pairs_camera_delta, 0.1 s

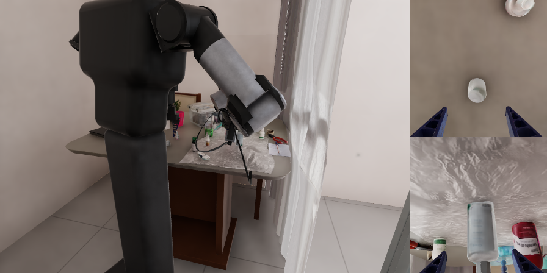R 153 -13 1087, 23 54 81, -92 -15 36, 60. L -180 -8 1138, 0 92 39, 100 -3 6, 55. Camera 442, 0 -94 -35

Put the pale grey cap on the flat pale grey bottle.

R: position x=-4 y=+9 z=+4 rotation rx=+1.6 ry=-0.4 rz=-1.8 grip=+1 | L: position x=+0 y=+0 z=+0 rotation rx=+0.0 ry=-0.1 rz=+0.0 grip=+1
